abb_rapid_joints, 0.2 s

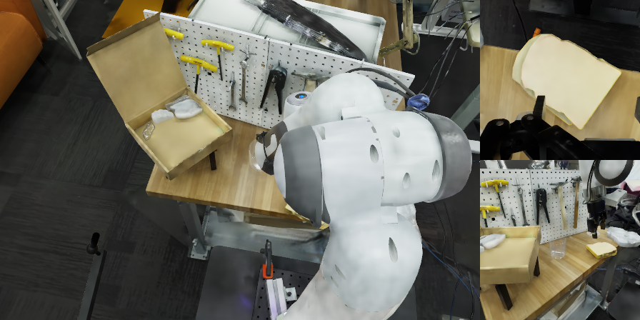R joints 44 8 -31 -149 -6 144 7, 379 61 131, -18 -17 -97, -17 98 -14, 87. Camera -130 162 1086, 51 9 -85, 18 -98 0
MoveAbsJ [44.5,8.3,-31.0,-149.0,-5.5,143.6,7.2], vmax, fine, tool0;
g_MoveTo 87.0;

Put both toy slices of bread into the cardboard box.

MoveAbsJ [49.5,15.4,-27.3,-147.1,-19.3,137.7,18.8], vmax, fine, tool0;
g_MoveTo 87.6;
